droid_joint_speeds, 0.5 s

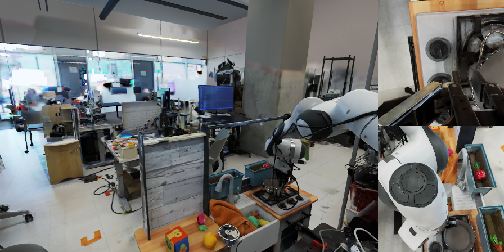R joints -13 62 -24 -79 36 140 42, 622 -387 294, 8 -1 -100, 99 -6 8, 23. Camera 8 585 886, 85 -47 -22, -49 -87 0

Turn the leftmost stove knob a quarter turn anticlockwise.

[-0.10, 0.22, 0.15, 0.11, 0.02, 0.20, -0.18, 0.75]
